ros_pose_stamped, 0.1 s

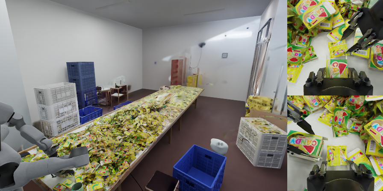R 404 -32 39, 44 29 -85, 55 -83 0, 47. L 402 52 58, 18 -49 -85, -94 -34 0, 55. Camera -165 -1129 1059, 83 50 -26, 52 -86 0
right_pose: {position: {x: 0.4036, y: -0.0316, z: 0.0385}, orientation: {x: -0.920, y: -0.278, z: -0.265, w: 0.078}}
right_gripper: {position: 0.0466}
left_pose: {position: {x: 0.4019, y: 0.0522, z: 0.0585}, orientation: {x: 0.788, y: -0.552, z: 0.224, w: 0.156}}
left_gripper: {position: 0.0549}

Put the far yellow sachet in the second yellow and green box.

right_pose: {position: {x: 0.4106, y: -0.0364, z: 0.0721}, orientation: {x: -0.910, y: -0.309, z: -0.261, w: 0.089}}
right_gripper: {position: 0.0008}
left_pose: {position: {x: 0.4009, y: 0.0520, z: 0.0558}, orientation: {x: 0.788, y: -0.552, z: 0.224, w: 0.156}}
left_gripper: {position: 0.0703}
